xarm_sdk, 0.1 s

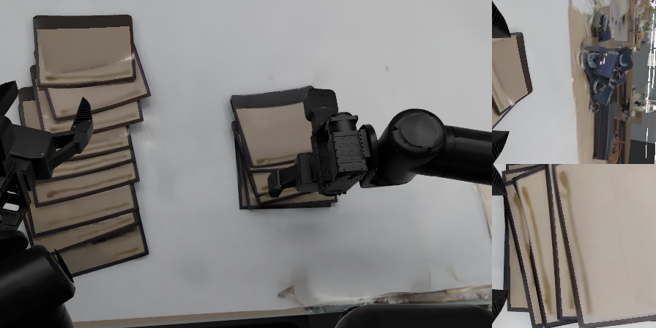R 342 -76 37, -6 1 -100, 0 -100 -1, 94. L 472 338 196, 93 -24 -29, -24 -97 3, 94. Camera 151 198 863, 28 -20 -94, -6 -98 19
right.set_servo_cartesian([342.3, -75.6, 36.9, -179.4, 3.6, 0.1])
right.set_gripper_position(847)
left.set_servo_cartesian([471.5, 338.3, 196.4, 175.0, -73.2, -9.2])
left.set_gripper_position(850)

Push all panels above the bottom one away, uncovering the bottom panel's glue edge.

right.set_servo_cartesian([330.3, -75.2, 30.8, -179.8, 4.5, 0.1])
right.set_gripper_position(850)
